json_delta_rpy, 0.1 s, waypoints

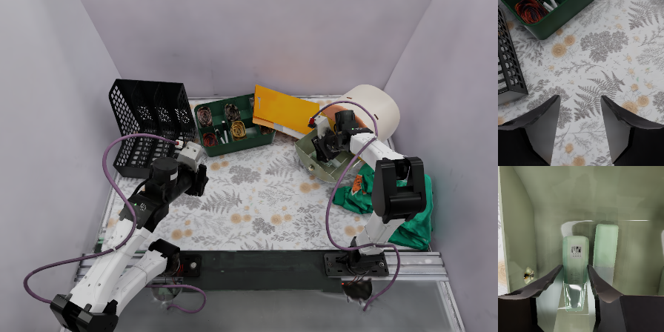R 391 -231 73, 43 37 -82, 66 -75 1, 26. L 231 194 211, 78 -38 -49, -44 -90 0, 45. Camera -185 24 955, 52 2 -86, 0 -100 -2

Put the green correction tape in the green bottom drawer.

{"right": {"position": {"x": 0.8, "y": -1.0, "z": 0.5}, "rotation": {"roll": -0.1, "pitch": 0.4, "yaw": -0.1}, "grip": 0.37}, "left": {"position": {"x": 0.2, "y": 0.0, "z": 0.2}, "rotation": {"roll": 0.3, "pitch": 0.2, "yaw": 0.7}, "grip": 0.51}}
